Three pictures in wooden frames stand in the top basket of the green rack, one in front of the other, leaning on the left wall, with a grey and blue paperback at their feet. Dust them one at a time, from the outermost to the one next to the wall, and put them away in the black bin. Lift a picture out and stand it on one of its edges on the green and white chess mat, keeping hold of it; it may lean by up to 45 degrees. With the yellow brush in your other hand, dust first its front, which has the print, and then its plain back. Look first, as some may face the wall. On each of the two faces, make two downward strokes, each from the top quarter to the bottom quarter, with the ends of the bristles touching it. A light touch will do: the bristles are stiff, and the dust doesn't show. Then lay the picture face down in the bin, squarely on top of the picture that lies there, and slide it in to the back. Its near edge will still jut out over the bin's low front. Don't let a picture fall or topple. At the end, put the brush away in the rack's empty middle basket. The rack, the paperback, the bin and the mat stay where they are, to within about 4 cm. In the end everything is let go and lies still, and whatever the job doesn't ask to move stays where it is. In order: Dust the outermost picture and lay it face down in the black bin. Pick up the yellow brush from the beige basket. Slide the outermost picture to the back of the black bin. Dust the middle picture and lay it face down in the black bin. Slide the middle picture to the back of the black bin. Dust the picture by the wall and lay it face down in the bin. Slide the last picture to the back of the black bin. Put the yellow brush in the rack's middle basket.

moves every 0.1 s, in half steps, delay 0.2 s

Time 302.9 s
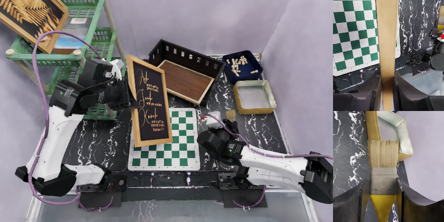C560 R565699354529514595567426491037 L470658346545576547588452493014

R456436486521484497490 L507576480471508493490
R460434486521488500490 L505568481472508490490
R455436484520484498490 L505570484469504494490
R448436481517480498490 L506572485467504493490
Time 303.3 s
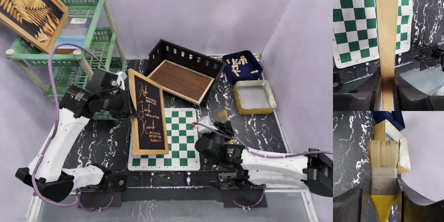C560 R556697352515513598558418502037 L467671345542582539589455499014

R437436478516476496490 L515566494466504496490
R433436478511472496490 L522560502464506497490
R428438478511470494490 L528546505466508496490
R425438480509468495490 L530544504468508495490
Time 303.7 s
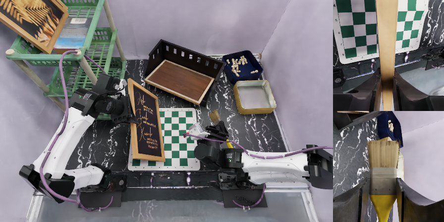C560 R548695349500511599545411510037 L466679345538587532591458505014

R420434480508466498490 L525536495469506494490
R416432480507466501490 L522534486469506494490
R413428479505464502490 L519530480470506496490
R409424480505464504490 L518526474470506496490
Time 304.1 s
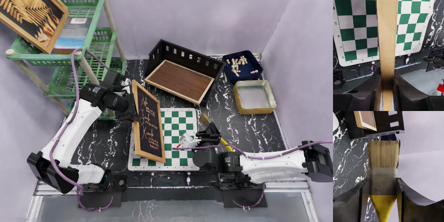C560 R537695345479517596520404521037 L468683350537588528591459507014

R410422481505462504490 L515524469470506496490
R411422480505462504490 L514520467472506495490
R411424480505460502490 L513520465472506495490
R410424479505460502490 L513520465470506496490
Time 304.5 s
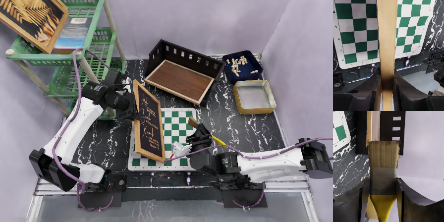C560 R525693343462524589501404526037 L468684351537588528591460507014

R410424479504458500490 L513520465472506495490
R412422478504458500490 L511518462472506495490
R413420479506456499490 L507514459475506496490
R414420481507458501490 L505508463481504495490
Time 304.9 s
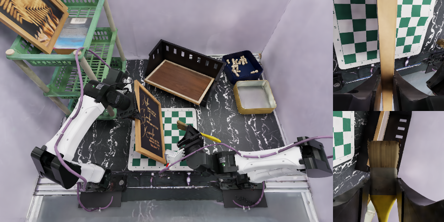C560 R516693340449533580482406528037 L469686351537589525591460508014

R418420484506458499490 L506506465482504496490
R422420486507458501490 L503506469483504498490
R440416494508472510490 L500504475487502498490
R446416498509474511490 L499504482491502500490
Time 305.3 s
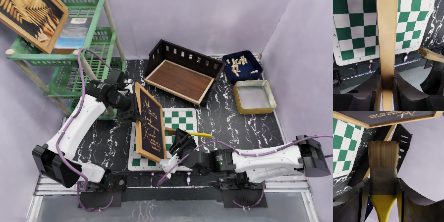C560 R506693335438545564461411524037 L470686349540590520590458508014

R446416498509476513490 L496504489
R448412501510478515490 L495502496
R449408503510480518490 L495502498
R453406506511482519490 L496502502
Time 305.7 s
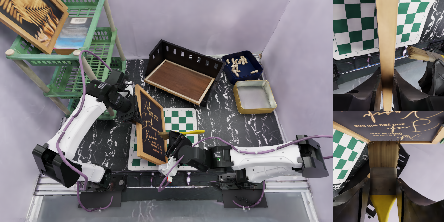C560 R501694333434554553448417519037 L470686347541590516590457509014

R454406507510484522490 L495502503
R456406508511488524490 L496502505
R456408508513488523490 L496502505
R455406509513488523490 L496502505
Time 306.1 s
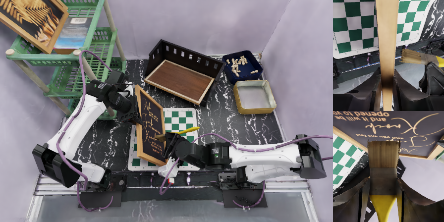C560 R498694331433559544440421515037 L470686346541590515590457509014

R458404512513490527490 L496502505
R463402516512496530490 L496502505
R468402516514500533490 L496502505
R468402517515504535490 L496502505
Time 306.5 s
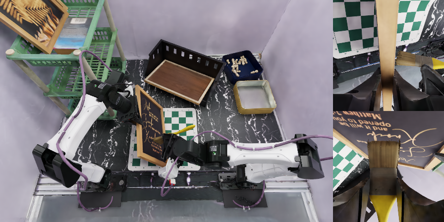C560 R496695330433564538435425511037 L470686346541590515590457509014

R468400520514506538490 L495502503
R469400522514508538490 L495502503
R470404521513508536490 L497502504
R476418518511508533490 L497502504
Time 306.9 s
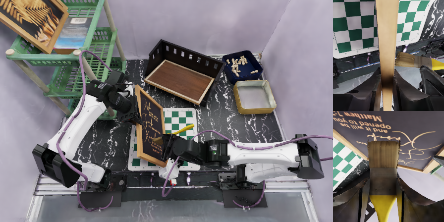C560 R495692330431562538436424509037 L470686346541590515590457509014

R483436514509506529490 L496500502
R487454509505504522490 L497500504
R487470505504502516490 L496500502
R489484501501500511490
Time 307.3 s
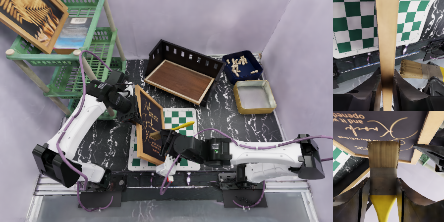C560 R493684332427553543444417508037 L470686346541590515590457509014

R491494500
R495500498
R496506497
R498508496
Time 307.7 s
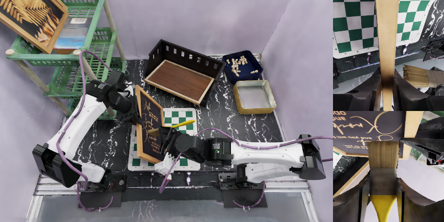C560 R492681333425549543448415507037 L470686346541590515590457509014

R501510497
R501510497
R501510497
R501510497
R501510497
R501510497
R480514502499498498490 L499502503
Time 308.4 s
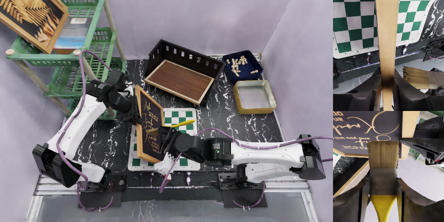C560 R492681333424549543448415507037 L470686346541590515590457509014

R459520504499498503490 L501506502
R450518493500496504490 L501506502
R454504482500496509490 L501506502
R473494481502496515490 L501506502
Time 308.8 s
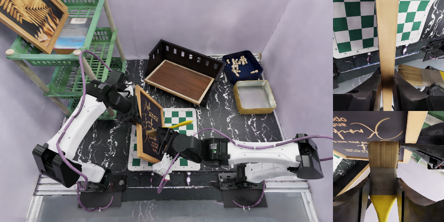C560 R488686333425552542446416507037 L470686346541590515590457509014

R488494482502498520490 L500506504
R505524479501498518490 L502506504
R520550475500498516490 L503504505
R521550477499498510490 L505504504
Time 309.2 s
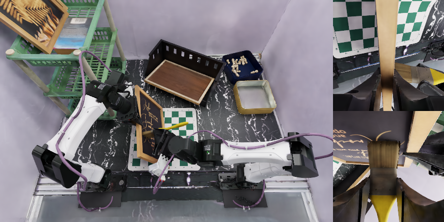C560 R487688332423547543450413506037 L470686346540590516590458510014

R526556477498498508490 L505504504
R523552476497498511490 L505504504
R525552475497498511490 L506502503
R527558474496498514490 L506502503
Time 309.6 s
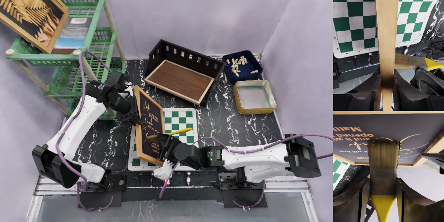C560 R492699331423546544451413505037 L470687346539590516591459510014

R524554473496498523490 L506502503
R528562473495498523490 L506502503
R531568474494498522490 L506502503
R519546480493500520490 L506502503
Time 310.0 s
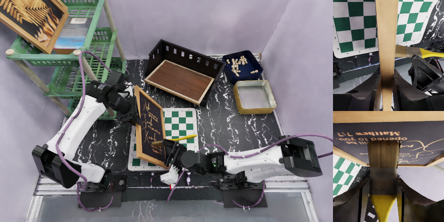C560 R498709328421544543453412504037 L469687346539591516591459510014

R518546483494500515490 L506502503
R520550482493498508490 L506502503
R516540484493498504490 L506502503
R525522488493496499490 L507502505
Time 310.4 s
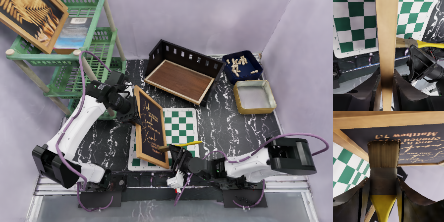C560 R503718328420541545457410505037 L469687346539591516591459510014

R527490492494496501490 L507502505
R517458511495496503490 L506502503
R508446532 L507502505
R498448547496498489490 L506502503
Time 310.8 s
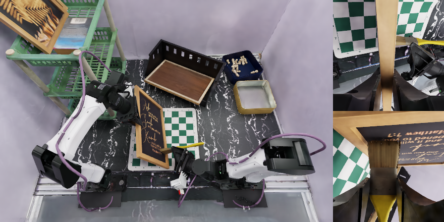C560 R505716326418539542460409505037 L469687346539591516591459510014

R489464534498496485490 L506502503
R481460527498492485490 L507502505
R479460528498492483490 L507502505
R476448539498492483490 L507502505
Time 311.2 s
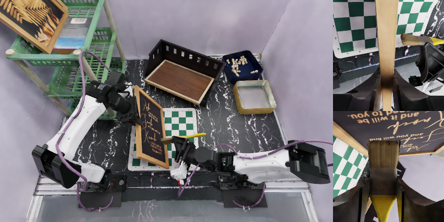C560 R504707335420539544459409507037 L469687346539591516591459510014

R479450532499496489490 L507502505
R473452529499494489490 L506502503
R467464527497492486490 L506502503
R460458538497494486490 L506502503
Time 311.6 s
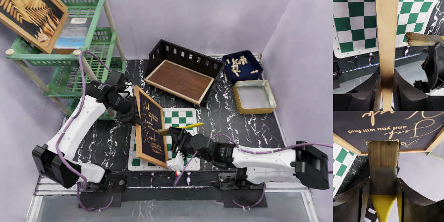C560 R500698342421543543455411507037 L469687346539591516591459510014

R468460534498496492490 L507502505
R465458531498494492490 L506502503
R459460529497494490490 L506502503
R449452540497494490490 L507502505
